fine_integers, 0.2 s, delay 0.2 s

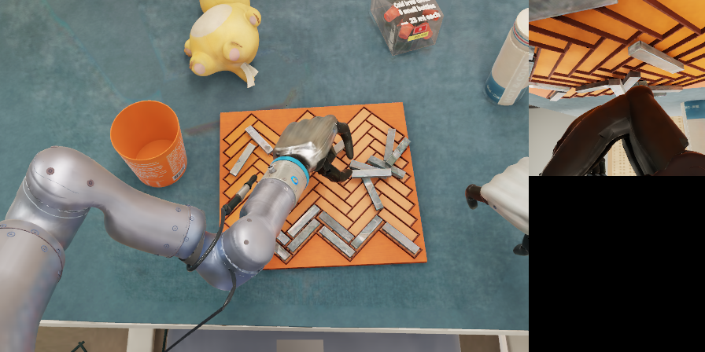R 302 -259 86, -22 27 -94, 77 64 0, 73, tips -38 85 123, -51 144 130, -52 80 88, -62 79 67, -76 79 55. L 413 -61 51, -7 -79 -61, 99 -12 3, 20, tips 16 97 109, 39 120 132, 41 76 89, 54 80 72, 68 78 57. Camera -3 -3 862, 44 8 -90, 5 -100 -6
30227,-25946,8641,-11892,-25476,-2164,7318,-3841,8474,12253,-5095,14392,13037,-5193,7974,8808,-6218,7899,6749,-7635,7945,5514,41346,-6140,5063,17920,15677,-8453,1983,1639,9654,10895,3889,11968,13192,4136,7629,8895,5440,7994,7228,6834,7797,5676

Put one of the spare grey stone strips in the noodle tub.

30218,-25945,8643,-11884,-25474,-2186,7651,-3819,8530,12206,-5099,14340,13043,-5193,7974,8808,-6218,7899,6749,-7635,7945,5513,41375,-6402,4747,18239,15991,-8027,2583,1622,9671,10851,3886,11930,13182,4136,7629,8895,5440,7994,7227,6834,7797,5676
